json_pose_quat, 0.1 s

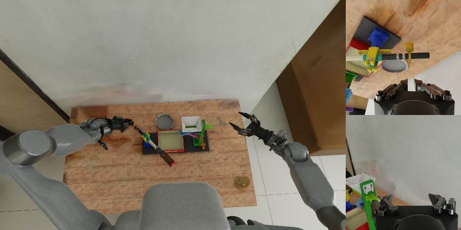R 514 -352 272, 69 68 -24, 70 -71 -3, 82. L 556 182 181, 47 -52 -72, 74 67 0, 16. Camera 48 -18 1272, 44 -2 -90, -4 -100 0
{"right": {"position": [0.514, -0.352, 0.272], "rotation": [0.243, -0.733, -0.289, -0.565], "gripper": 0.082}, "left": {"position": [0.556, 0.182, 0.181], "rotation": [0.344, 0.376, 0.846, -0.154], "gripper": 0.016}}

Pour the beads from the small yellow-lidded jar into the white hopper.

{"right": {"position": [0.490, -0.366, 0.255], "rotation": [0.241, -0.734, -0.306, -0.556], "gripper": 0.083}, "left": {"position": [0.557, 0.182, 0.181], "rotation": [0.344, 0.377, 0.846, -0.153]}}
